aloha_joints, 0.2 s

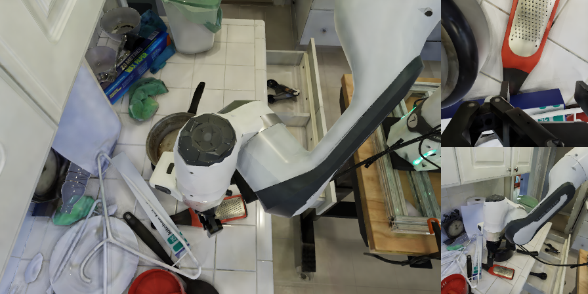R joints 7 28 20 -111 -18 141 9, 583 274 120, 9 1 -100, -52 85 -4, 72. Camera 526 433 755, 3 -46 -89, -100 -7 0
[0.119, 0.482, 0.342, -1.930, -0.310, 2.465, 0.153, 0.82]

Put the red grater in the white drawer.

[0.144, 0.629, 0.320, -1.761, -0.358, 2.386, 0.031, 0.82]
